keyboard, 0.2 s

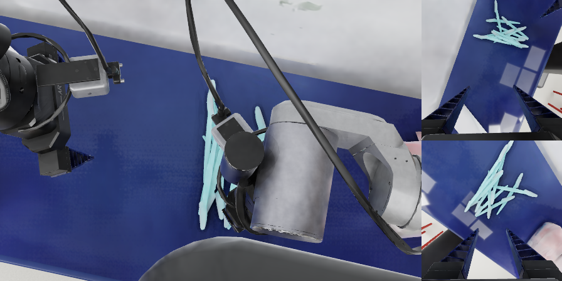R 76 786 118, -6 99 10, 82 0 57, 65. L -174 736 218, 40 91 7, 18 0 -98, 102. Camera 879, 0 97 25, 100 0 0

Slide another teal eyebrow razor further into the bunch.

R> a18 f15 s13 e1 x1
